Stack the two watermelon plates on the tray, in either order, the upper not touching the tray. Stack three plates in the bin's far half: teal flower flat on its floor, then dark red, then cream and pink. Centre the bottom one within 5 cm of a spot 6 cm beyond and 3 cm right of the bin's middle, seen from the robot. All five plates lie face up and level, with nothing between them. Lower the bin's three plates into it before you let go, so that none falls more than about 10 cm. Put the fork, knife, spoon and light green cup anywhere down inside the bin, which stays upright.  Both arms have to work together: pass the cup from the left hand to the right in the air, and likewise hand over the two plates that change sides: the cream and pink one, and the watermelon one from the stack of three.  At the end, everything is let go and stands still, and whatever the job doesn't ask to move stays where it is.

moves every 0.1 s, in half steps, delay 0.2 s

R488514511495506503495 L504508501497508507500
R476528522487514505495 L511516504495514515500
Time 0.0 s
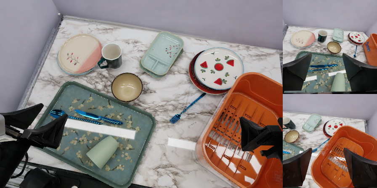C569 R570606277500528596600502499088 L441616284538501593590477463088

R452562543474528512484 L522534505490530531490
R439586559461544517488 L538548504487546544490
R440608571451562519479 L548552502485560554485
R447606573451574519486 L554546496486568558491
R458594569457582518477 L557536491491574559486
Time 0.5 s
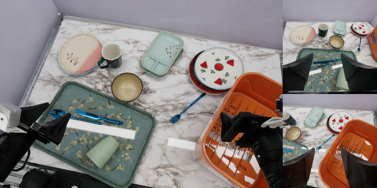C569 R559617283503543590600506495070 L441624287544516588590486458078

R462588562461584519486 L553534490493574559491
R471598554464582520478 L549538491493574559486
R475616544461578519486 L547540492493574559491
R486636530459572519489 L543542492490572557486
R491640523461566517500 L539544493490572557491
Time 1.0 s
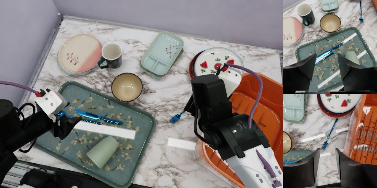C569 R546644299527574562589505455038 L450638289562549562568506427058

R507634523470554515500 L538542494490570557486
R519626529478542513500 L534544497490570557491
R531594530490530510500 L531548499489566560489
R531564536502520508500 L525552501489564560494
R517526531507510505500 L523556501487564560500
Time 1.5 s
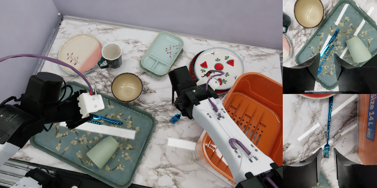C569 R545675303537588529570494429032 L458650290557578526527512405038

R505506521509506504500 L521562502487564560500
R504504509 L522584499487558554500
R505504503 L523604495490550547500
R506504499 L517594492495534532500
R507504496 L514576497500520516500
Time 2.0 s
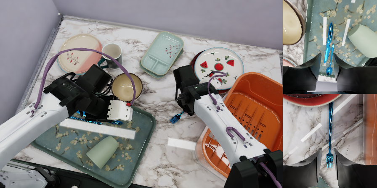C569 R547681307536589530567498425032 L465667291530595499487503401034

R507504496 L506540501503510505500
R507502496 L502516502
R506500499
L501498496
L500498492
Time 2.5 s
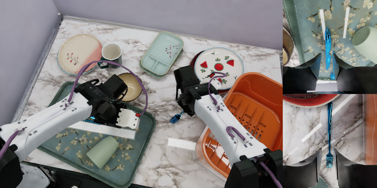C569 R548681307536589529565498424032 L467679291519598495476499403034

L498498490
L498498492
L496498493
L497498495
L497498495
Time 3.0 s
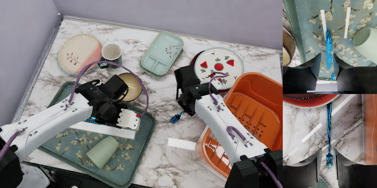C569 R548681307536589529565498424032 L467679291520598495475500403034

L497498497
hold
hold
hold
hold
